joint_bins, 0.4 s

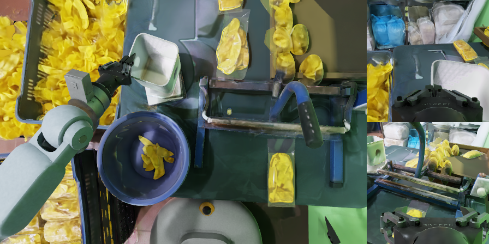R joints -117 70 71 136 25 -29 -31, 305 -332 223, 79 22 -57, 28 -96 3, 103. L joints 4 -42 42 -82 -85 23 -16, 705 203 166, 74 -28 -62, -27 -96 10, 3. Camera 463 -7 847, 7 9 -99, 1 -100 -9

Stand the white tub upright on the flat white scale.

128 128 128 128 128 128 128 255 133 125 129 132 130 121 126 0
